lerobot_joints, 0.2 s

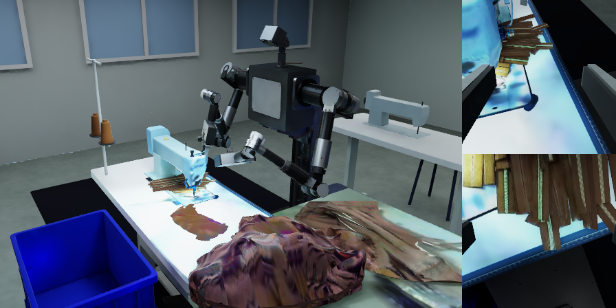R joints 127 -104 -113 -109 -10 139 41, 364 -144 161, 20 -8 -98, -39 -92 0, 82. L joints -111 -79 109 -110 -81 97 53, 417 139 217, -23 -86 -46, -97 25 0, 49. Camera 1343 1538 869, -53 -78 -34, -83 56 0
{"right_j1.pos": 126.8, "right_j2.pos": -103.9, "right_j3.pos": -112.5, "right_j4.pos": -109.1, "right_j5.pos": -10.4, "right_j6.pos": 139.3, "right_j7.pos": 40.9, "right_grip.pos": 100, "left_j1.pos": -111.2, "left_j2.pos": -79.1, "left_j3.pos": 109.2, "left_j4.pos": -110.4, "left_j5.pos": -81.2, "left_j6.pos": 96.7, "left_j7.pos": 53.0, "left_grip.pos": 60}

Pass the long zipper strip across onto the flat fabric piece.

{"right_j1.pos": 121.2, "right_j2.pos": -101.6, "right_j3.pos": -115.3, "right_j4.pos": -107.3, "right_j5.pos": -11.5, "right_j6.pos": 130.3, "right_j7.pos": 43.5, "right_grip.pos": 100, "left_j1.pos": -111.2, "left_j2.pos": -79.1, "left_j3.pos": 109.2, "left_j4.pos": -110.4, "left_j5.pos": -81.2, "left_j6.pos": 96.7, "left_j7.pos": 53.0, "left_grip.pos": 60}
